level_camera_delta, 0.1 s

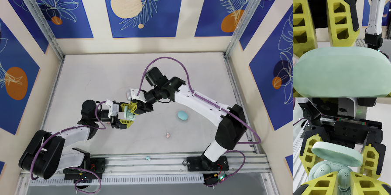R -73 727 375, -78 58 -22, -26 2 97, 14. L -77 759 359, 100 1 0, 0 0 -100, 58. Camera 961, -1 86 52, 100 1 0

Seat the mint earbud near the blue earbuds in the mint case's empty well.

R500505500500502498497 L500500499500500500460
